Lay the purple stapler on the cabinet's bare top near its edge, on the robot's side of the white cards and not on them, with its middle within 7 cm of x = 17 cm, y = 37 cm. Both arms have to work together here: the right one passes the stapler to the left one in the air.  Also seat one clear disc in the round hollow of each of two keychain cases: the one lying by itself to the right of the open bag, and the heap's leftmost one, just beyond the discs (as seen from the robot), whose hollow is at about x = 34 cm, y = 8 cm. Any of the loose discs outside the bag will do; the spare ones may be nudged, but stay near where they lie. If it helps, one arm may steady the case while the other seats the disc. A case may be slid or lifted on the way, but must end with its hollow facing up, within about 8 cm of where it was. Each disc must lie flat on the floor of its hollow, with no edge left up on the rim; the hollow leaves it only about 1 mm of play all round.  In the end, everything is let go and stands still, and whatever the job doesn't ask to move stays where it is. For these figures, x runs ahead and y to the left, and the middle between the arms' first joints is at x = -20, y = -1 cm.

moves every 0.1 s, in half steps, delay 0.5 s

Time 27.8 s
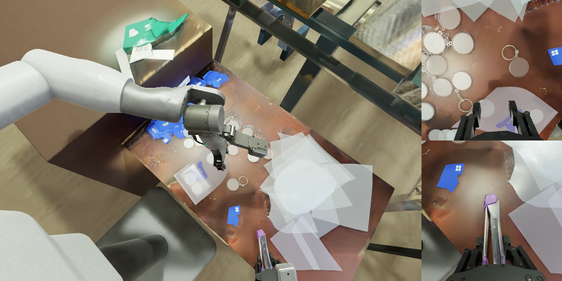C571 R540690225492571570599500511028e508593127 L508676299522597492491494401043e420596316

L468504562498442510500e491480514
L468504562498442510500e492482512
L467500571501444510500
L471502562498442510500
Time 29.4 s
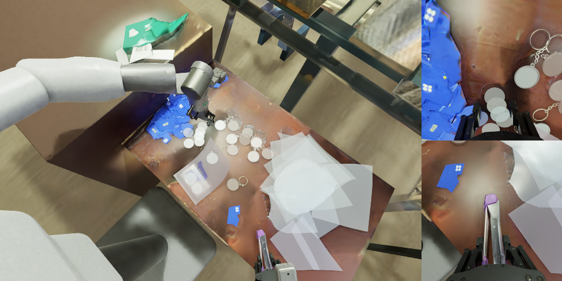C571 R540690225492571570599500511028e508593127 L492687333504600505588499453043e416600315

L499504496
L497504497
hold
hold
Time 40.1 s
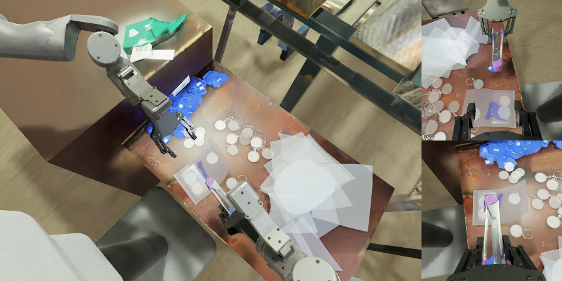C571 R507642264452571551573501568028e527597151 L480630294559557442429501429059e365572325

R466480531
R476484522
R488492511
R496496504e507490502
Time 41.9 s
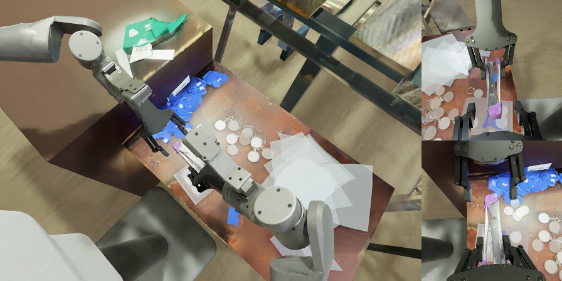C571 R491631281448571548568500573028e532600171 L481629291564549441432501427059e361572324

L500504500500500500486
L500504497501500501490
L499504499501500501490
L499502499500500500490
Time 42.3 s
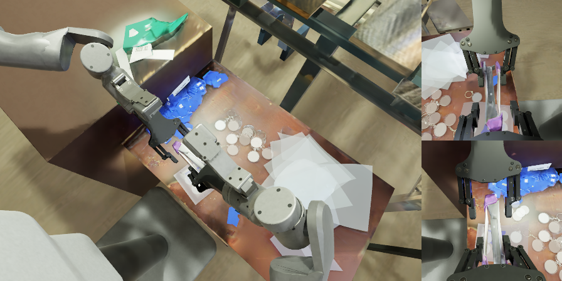C571 R491631281448571548568500573028e532600171 L484632288563549441432500427028e365574325

hold
hold
hold
hold
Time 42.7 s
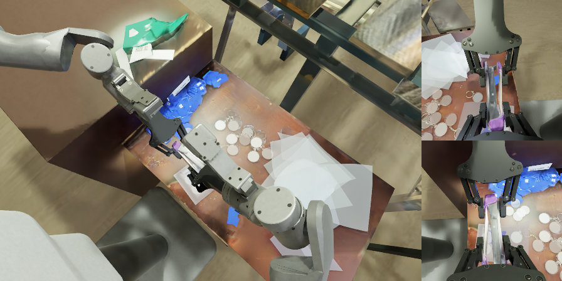C571 R491631281448571548568501573028e532600171 L484632288564550441432500427025e365574325

R500498500500500500534
R500498500500500500534
R500500500500500500525
R499502499500500500507 L503498503
L503498503
L503498503
hold
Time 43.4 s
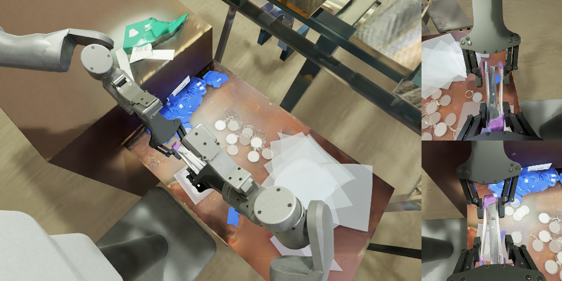C571 R492631281448571548568500573055e532600171 L484633287563550441432500427025e365574325

R519484480 L468494533
R540468461 L435492562
R548466461 L420496582501494501490
R541472465 L420496579503492500490
R528480474e513458469 L416500574503488500490
R519486482e512462478 L414504571500484500490
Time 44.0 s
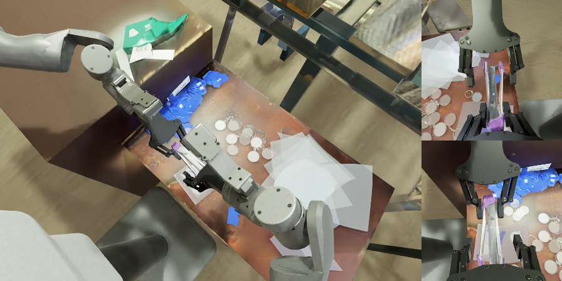C571 R492630279448571548568501573061e533599169 L481632289563549440431500428025e362573323

R513496491 L411508568499482501490
R503498497 L411510568499482501490
L411508568500482500490
L409510567501480501490
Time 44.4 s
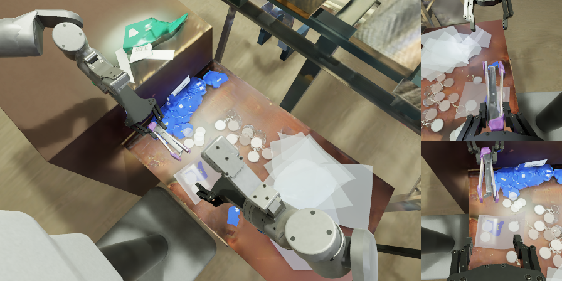C571 R500624272448570549568501573061e534593163 L465631304566550443435501424025e350569317

Re507482499 L409510567500480503490
Re509480498 L409508567499482501490
L409508570500482500490
L408510568500482503490e489476485
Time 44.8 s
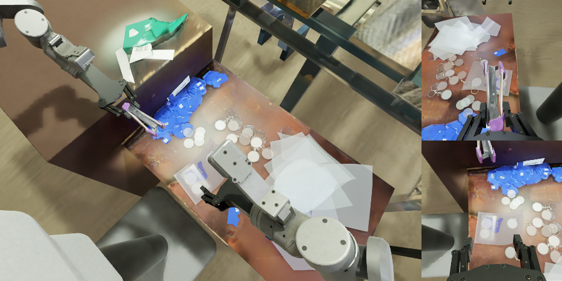C571 R502623271449571549569500573061e536589160 L447632318572549451444501417025e339564309

L417516560500484503490e497480494
L427524554500486503490
L449538536499492501490
Re506484497 L469550523
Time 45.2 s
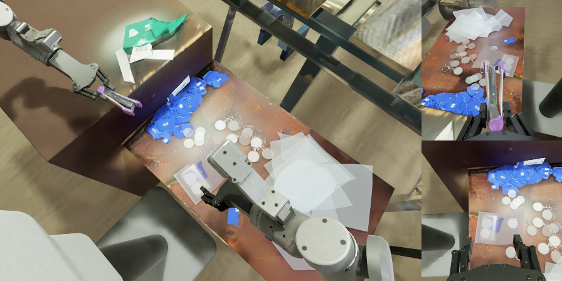C571 R502623271449571548568500573061e536588160 L429633332578549461455501411025e333560303

Re506484497 L490546507
L497534500
L499520499
L499514499
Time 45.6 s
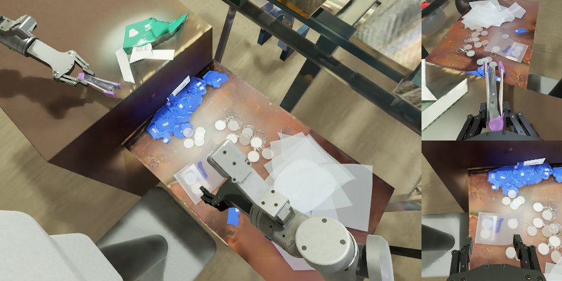C571 R502623271448571548568500573061e536587160 L415637343581550469464501407025e333559302

L500508500
L501504499
L501504499
L501504499
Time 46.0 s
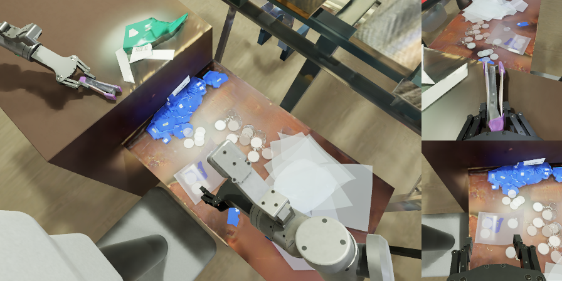C571 R502623271448571548568500573061e537586160 L413643344581550468463500407025e335561305

L499504499
L499504499
L499504499
hold
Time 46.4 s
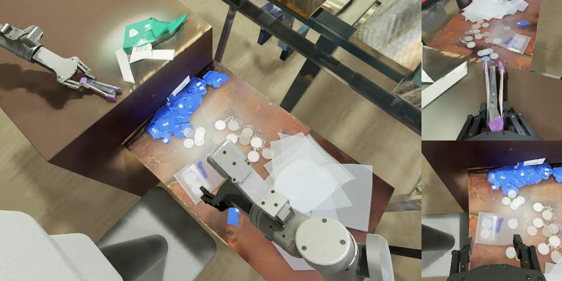C571 R502623271448571548568500573061e537586160 L413644344581549468464500407025e335561305

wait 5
L499502499500500500532
L499502499500500500532
L500500500500500500523
L501498501500500500506
hold
hold
hold
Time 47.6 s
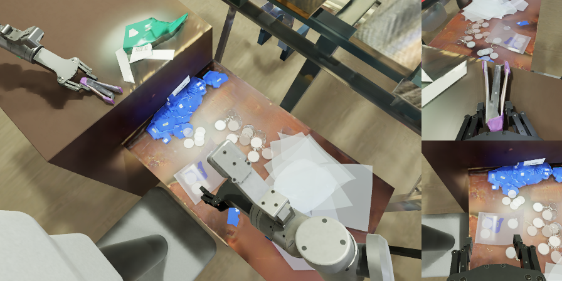C571 R502623271448571548568500573061e537586160 L413645344581549468464500407050e336562305

L497476503
L493454504
L490440507
L491440505
L493440507
L493440507
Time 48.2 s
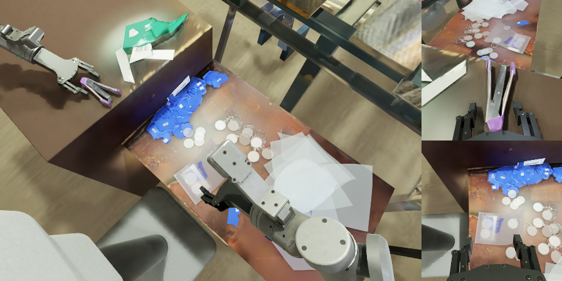C571 R502623271448571548568500573061e537586160 L413645344581550468464499407055e335561305

L496464504
L500486503
hold
hold
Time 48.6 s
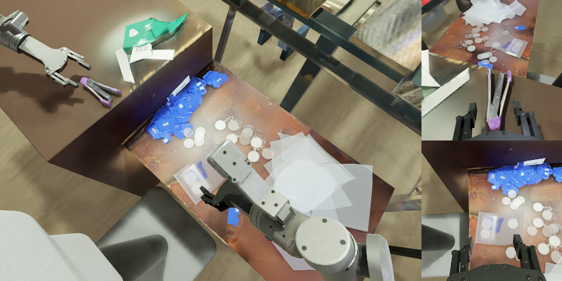C571 R502623271448571548568500573061e537586160 L411633344580550468463499407055e332558301

hold
hold
hold
hold
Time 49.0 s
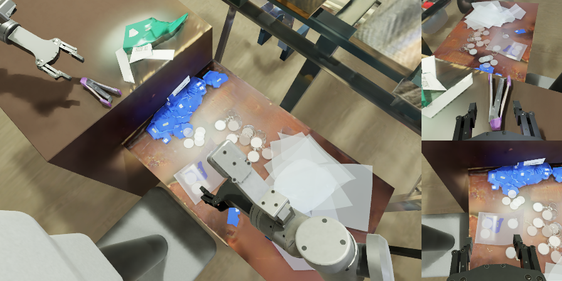C571 R502623271448571548568500573061e537586160 L410628345581550468464499407055e331557299

hold
hold
hold
hold
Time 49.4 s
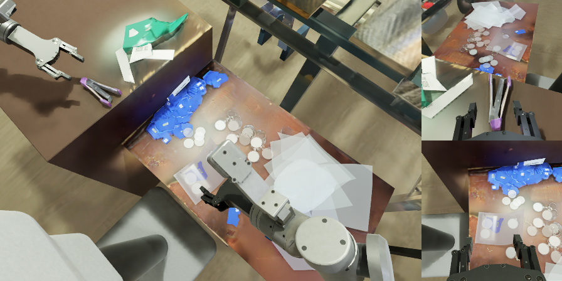C571 R502623271448571548568500573061e537586160 L410628345581550468464499407055e331557299

hold
hold
hold
hold
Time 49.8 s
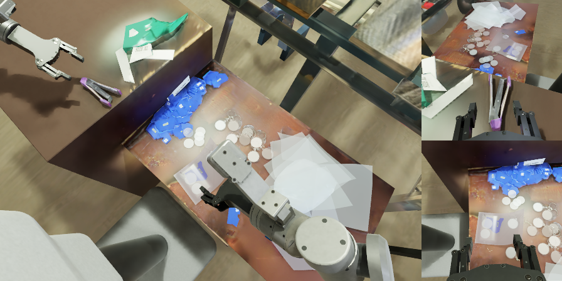C571 R502623271448571548568500573061e537586160 L410628345581550468464499407055e331557299

done
